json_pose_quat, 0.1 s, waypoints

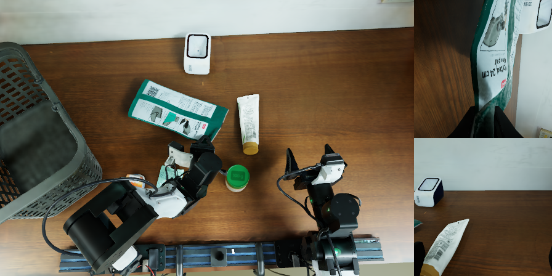R 244 -236 182, 99 9 -11, 9 -100 -2, 97. L 323 30 75, 87 -14 -47, 46 -9 88, 15. Camera 21 16 906, 35 1 -94, -3 -100 -2
{"right": {"position": [0.244, -0.236, 0.182], "rotation": [0.038, -0.746, -0.027, -0.665], "gripper": 0.097}, "left": {"position": [0.323, 0.030, 0.075], "rotation": [0.389, 0.657, 0.550, 0.339], "gripper": 0.015}}

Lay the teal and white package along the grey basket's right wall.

{"right": {"position": [0.244, -0.236, 0.183], "rotation": [0.038, -0.745, -0.026, -0.665]}, "left": {"position": [0.324, 0.030, 0.079], "rotation": [0.395, 0.647, 0.554, 0.344], "gripper": 0.000}}
